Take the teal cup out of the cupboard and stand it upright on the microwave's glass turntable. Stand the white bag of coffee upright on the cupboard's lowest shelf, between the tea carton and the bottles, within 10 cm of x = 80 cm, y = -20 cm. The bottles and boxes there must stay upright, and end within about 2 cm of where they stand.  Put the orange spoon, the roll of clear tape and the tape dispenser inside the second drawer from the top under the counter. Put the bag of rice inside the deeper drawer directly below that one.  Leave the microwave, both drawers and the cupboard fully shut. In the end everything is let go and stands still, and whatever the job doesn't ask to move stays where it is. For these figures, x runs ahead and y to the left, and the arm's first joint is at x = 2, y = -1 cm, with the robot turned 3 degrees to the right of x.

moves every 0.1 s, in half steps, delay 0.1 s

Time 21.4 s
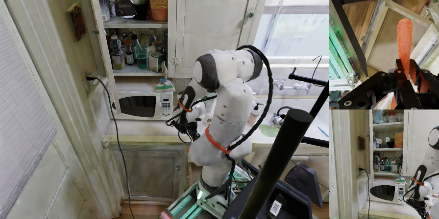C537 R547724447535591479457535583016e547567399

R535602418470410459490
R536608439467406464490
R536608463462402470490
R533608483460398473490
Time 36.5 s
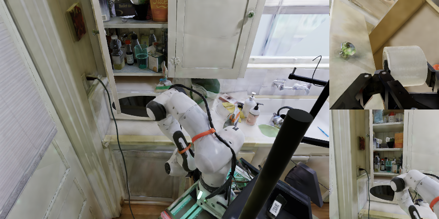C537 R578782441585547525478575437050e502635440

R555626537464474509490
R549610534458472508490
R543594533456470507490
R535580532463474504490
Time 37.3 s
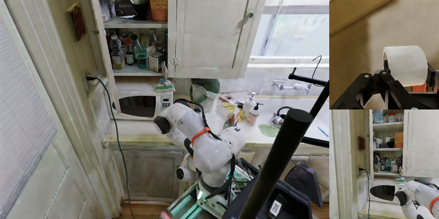C537 R589809445576559527489552415050e509660445

R507512521494496501513
R503504521496496499513
R501500518496496499507
R501500518
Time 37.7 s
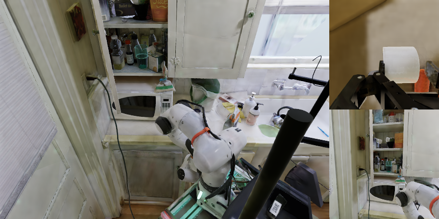C537 R590811445575560526489551415063e511661446

R503500519
R503500517
R504498513
R505496507
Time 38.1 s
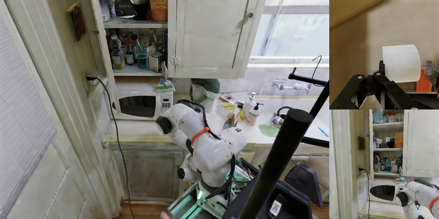C537 R590812447575561526490549414063e512661446

R501494504
R500492502
R496492501
R496494501
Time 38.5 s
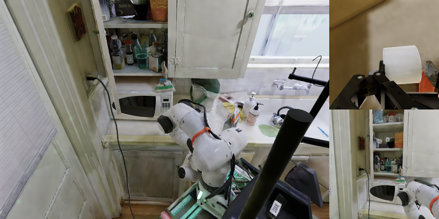C537 R591812447575561526490549413063e513661447

R496494499
R498494498
R498494498
R500496498
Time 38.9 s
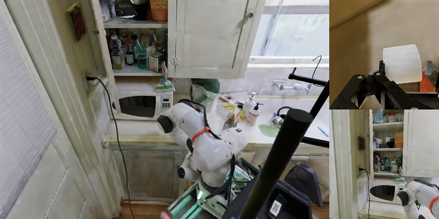C537 R590812448575560526491549414063e513661447

R500496498
hold
hold
hold
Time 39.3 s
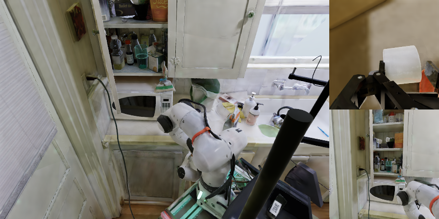C537 R590811447575560526491549413062e513660447

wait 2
R494492499
R488482498
R477458494508506499500
R465436490514512500500
R459416488531524499500
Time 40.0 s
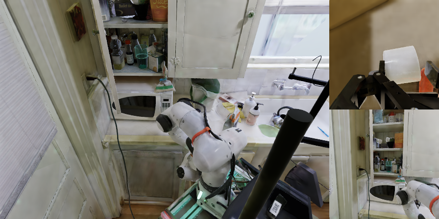C537 R588809447575560527491550414063e512658447

R456400483543534497500
R452384480542534492500
R451374476536532489500
R449360474516520488511
